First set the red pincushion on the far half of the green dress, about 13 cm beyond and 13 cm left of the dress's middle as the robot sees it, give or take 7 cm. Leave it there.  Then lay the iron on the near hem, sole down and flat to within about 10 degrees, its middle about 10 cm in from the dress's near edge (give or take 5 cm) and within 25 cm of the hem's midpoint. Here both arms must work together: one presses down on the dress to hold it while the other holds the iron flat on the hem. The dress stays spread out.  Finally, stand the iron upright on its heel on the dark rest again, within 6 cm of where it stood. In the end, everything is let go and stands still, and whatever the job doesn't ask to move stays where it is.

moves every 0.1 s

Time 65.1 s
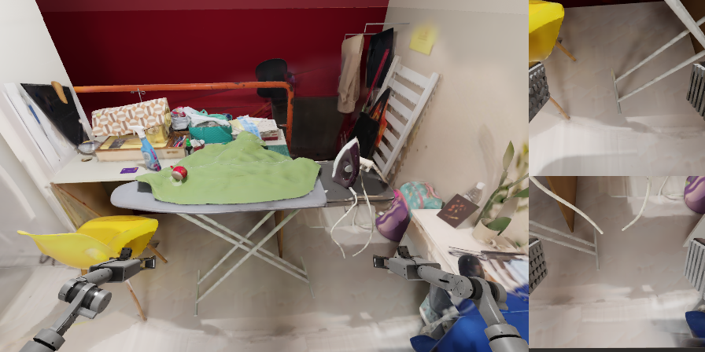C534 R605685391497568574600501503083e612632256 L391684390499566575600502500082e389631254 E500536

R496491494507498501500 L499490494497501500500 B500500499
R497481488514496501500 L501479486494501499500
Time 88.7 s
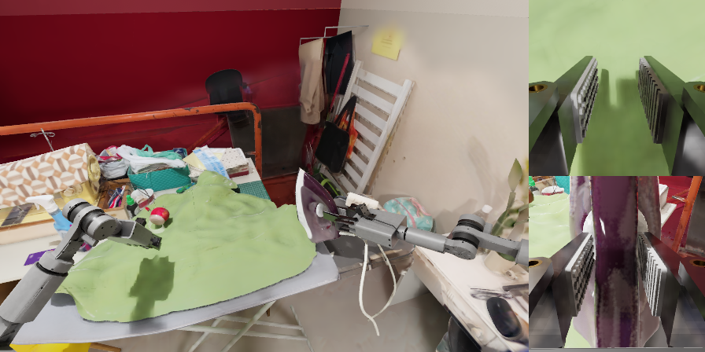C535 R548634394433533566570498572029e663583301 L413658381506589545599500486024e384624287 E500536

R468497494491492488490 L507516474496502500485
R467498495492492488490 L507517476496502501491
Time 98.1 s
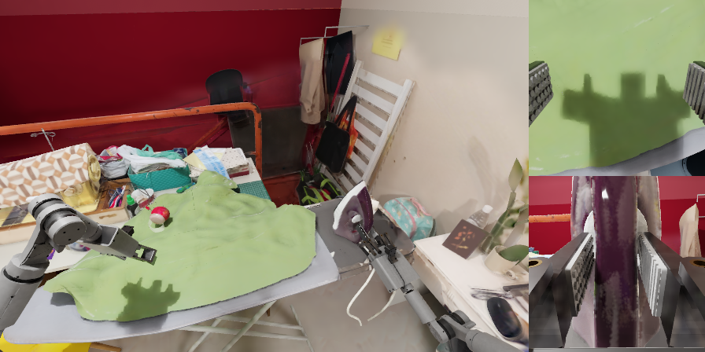C535 R583654400463471588592501539029e626624280 L413648363508593536598499481079e381622288 E500536

R502504499
R502505498
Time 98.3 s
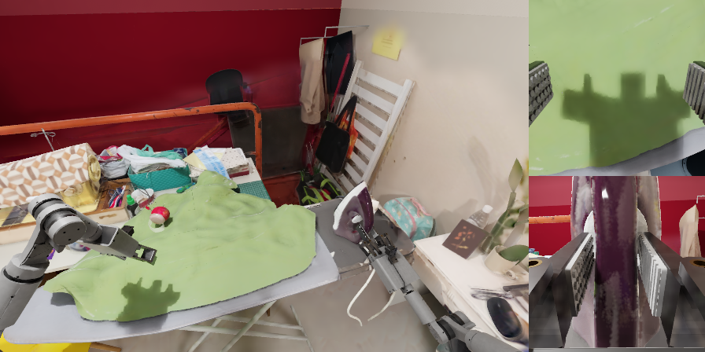C535 R583654400463470588592501539029e626624281 L413648363508593536598499481079e381622288 E500536

R501505498
R502505498
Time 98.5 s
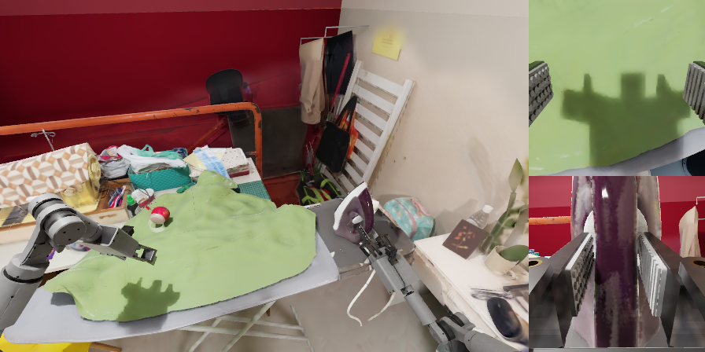C535 R583655399463469588592501539029e625624281 L413648363508593536598499481079e381622288 E500536

R502506498
R502506498
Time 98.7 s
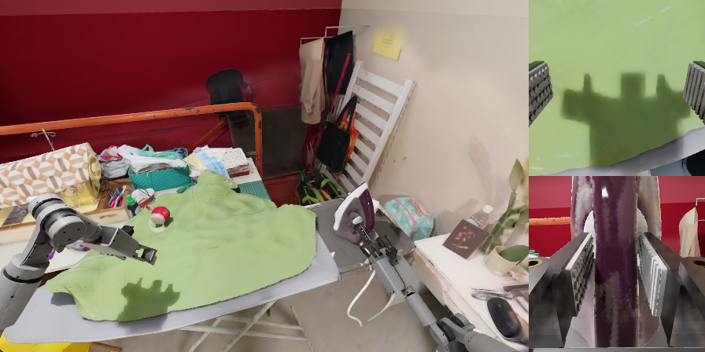C535 R583655399463468587592501539029e624624281 L413648363508593536598499481079e381622288 E500536

R501505499
R501503500 Le504502498
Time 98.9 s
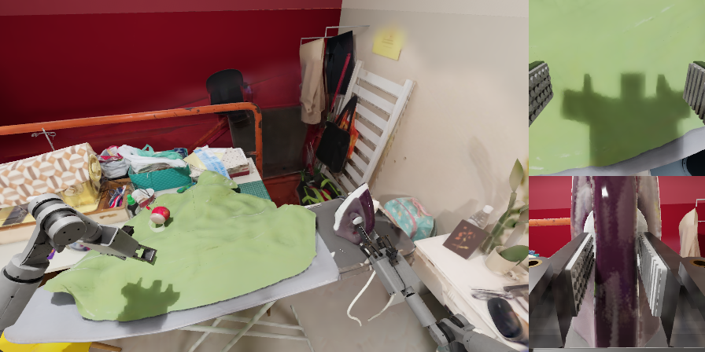C535 R583655399463468587592501539029e624624282 L413648363507593536598500481079e381622288 E500536

R500502500 Le504502498
R500502500
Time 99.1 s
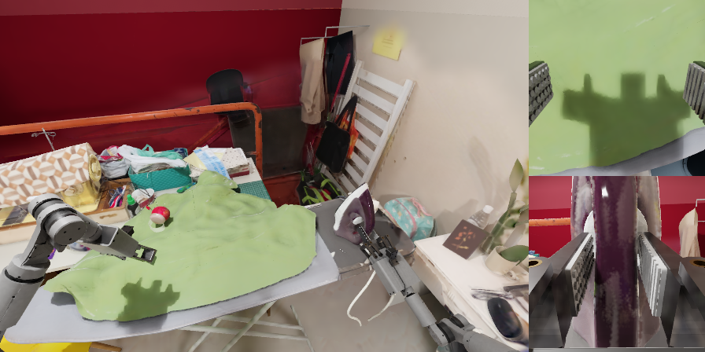C535 R583655399463468587592501539029e624624282 L413648363507593536598500481079e382622288 E500536

R501502500
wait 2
R500501500500500500524
R500500500501500500524
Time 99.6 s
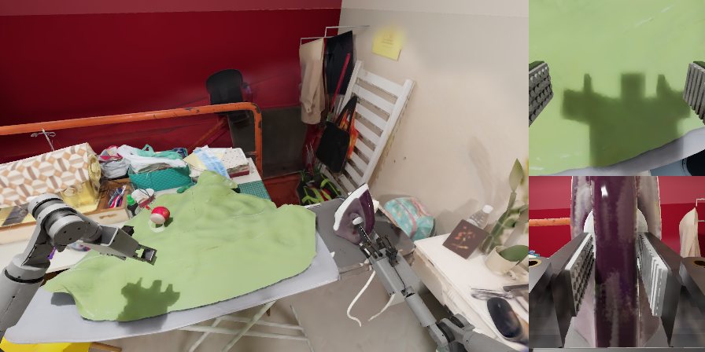C535 R584656399463468587592501539037e624624282 L413648363507593536598499481079e382622288 E500536

R500501500500500500522
R500500501500501499508
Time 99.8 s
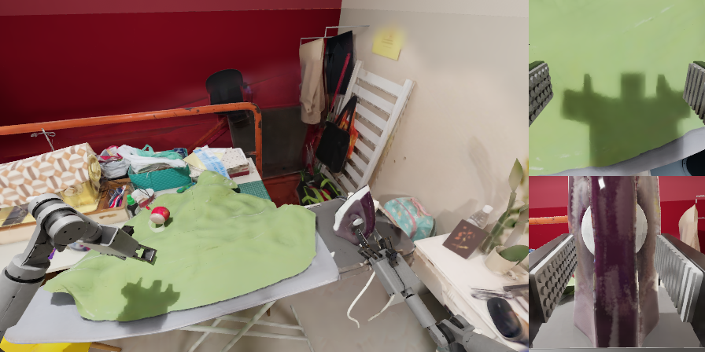C535 R583656399463469588592501539051e623624282 L413648363508593536598499481079e382623288 E500536

hold
hold
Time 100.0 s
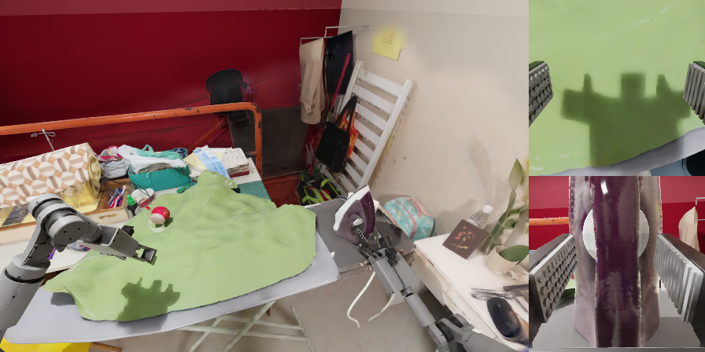C535 R583655399463468587592501539052e623624282 L413648363508593536598499481079e382623288 E500536

hold
R506498486500500500515
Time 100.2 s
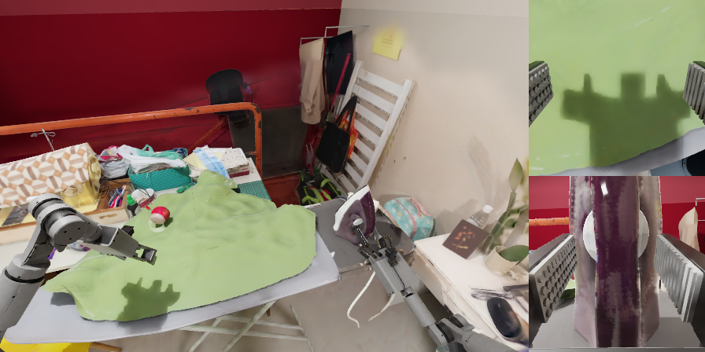C535 R583655398463468587592501539053e624624281 L413648363507593536598499481079e382623288 E500536

R512496473500500500515
R508499481500500500511
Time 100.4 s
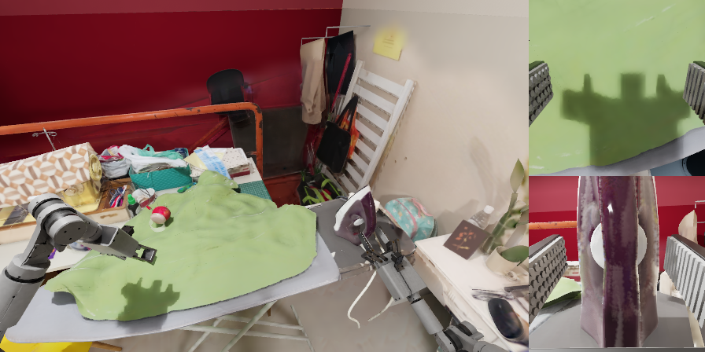C535 R586654393464468588592501539064e629625275 L413648363508593536598499481079e382623288 E500536

R508495482499500499517
R511489476497500499515
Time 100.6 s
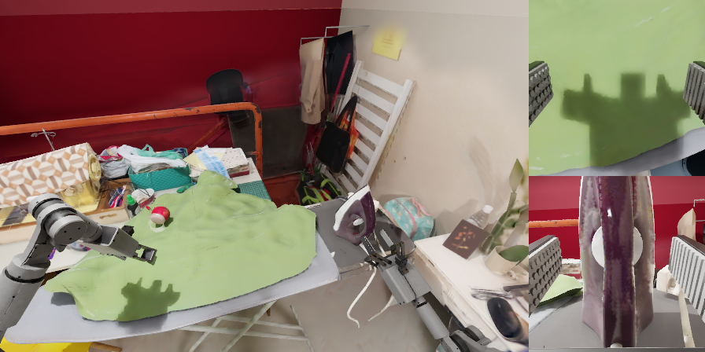C535 R587652389464469588592501539072e633624269 L413648363507593536598499481079e382623288 E500536

R510480476495500498512
R508474479494500497505
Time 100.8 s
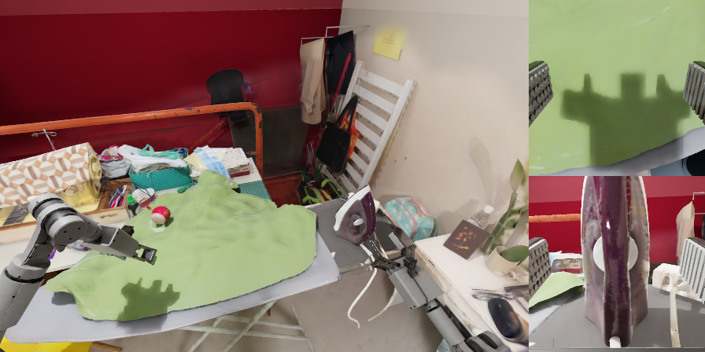C535 R590648385463474589592501538079e642621260 L413648363508593536598499481079e382623288 E500536

R507467481493499497500
R506463484492499496500
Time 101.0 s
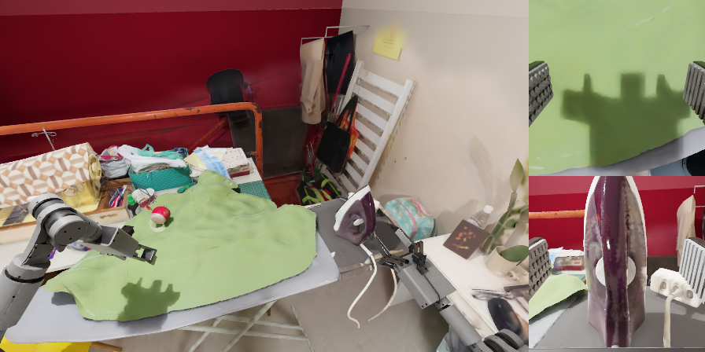C535 R591641381462481591592501539079e650616253 L413648363508593536598499481079e382623288 E500536

R503478490495500498500e519486478
R501495495e502498491
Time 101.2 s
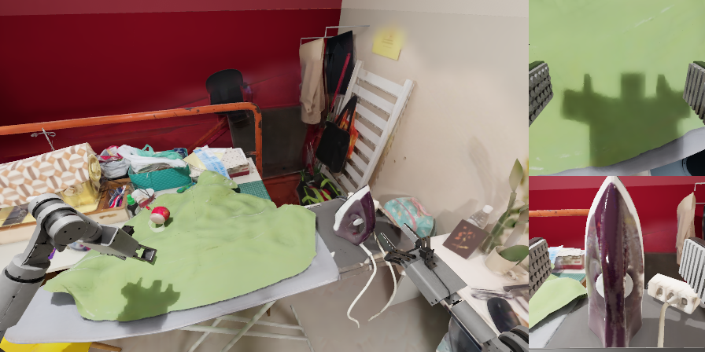C535 R592637380462483591592501538079e654614249 L413648363508593536598499481079e382623288 E500536

hold
hold
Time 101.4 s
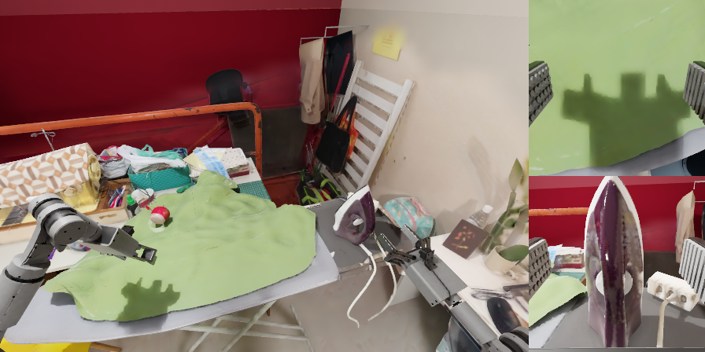C535 R592637380462483591592501538079e654614249 L413648363508593536598499481079e382623288 E500536

hold
hold
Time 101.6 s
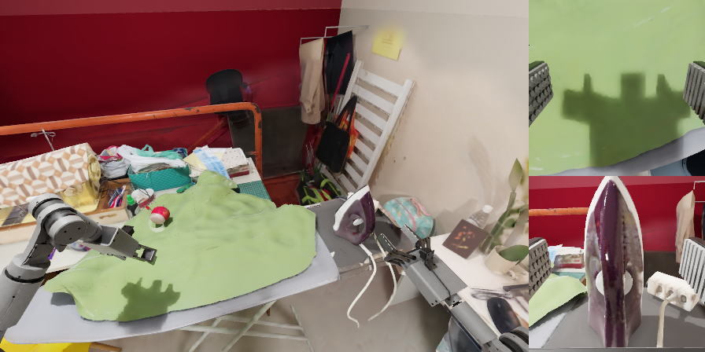C535 R592637380462483591592501538079e654614249 L413648363508593536598499481079e382623288 E500536

hold
hold
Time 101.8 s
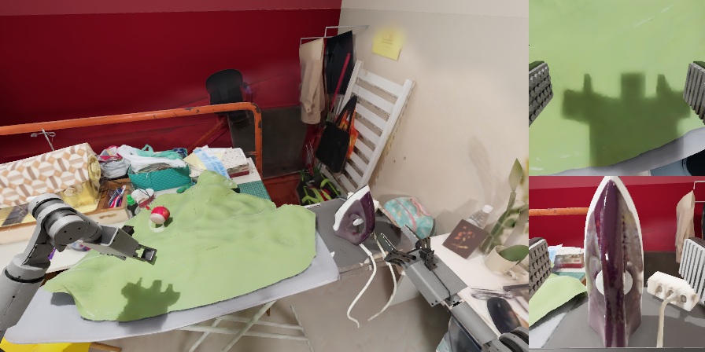C535 R592637380462483591592501538079e654614249 L413648363508593536598499481079e382623288 E500536

hold
hold
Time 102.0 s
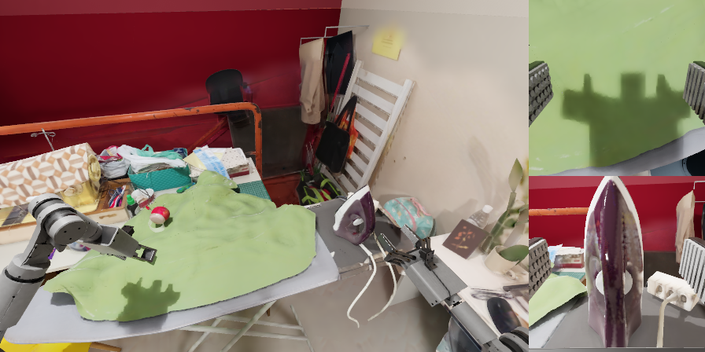C535 R592637380462483591592501538079e654614249 L413648363508593536598499481079e382623288 E500536

hold
hold
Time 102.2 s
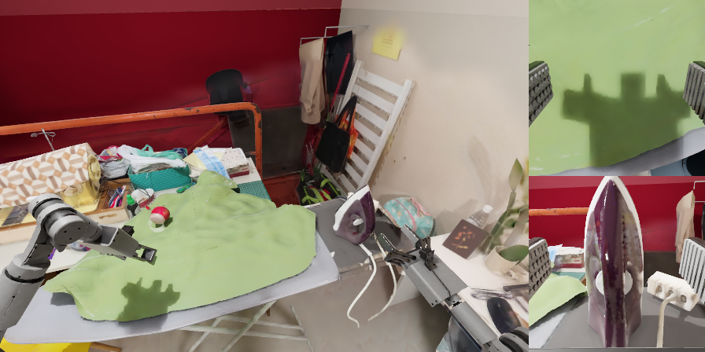C535 R592637380462483591592501538079e654614249 L413648363508593536598499481079e382623288 E500536

hold
hold
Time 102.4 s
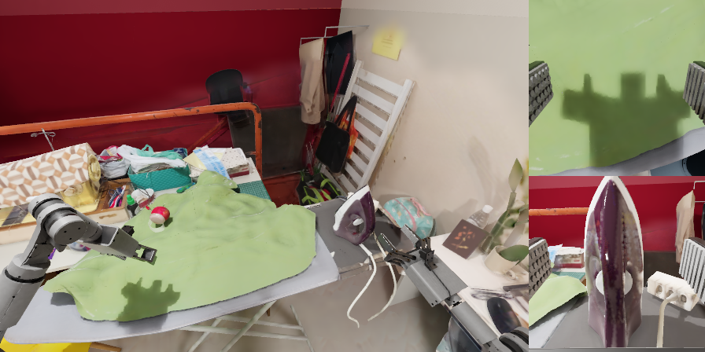C535 R592637380462483591592501538079e654614249 L413648363508593536598499481079e382623288 E500536

done
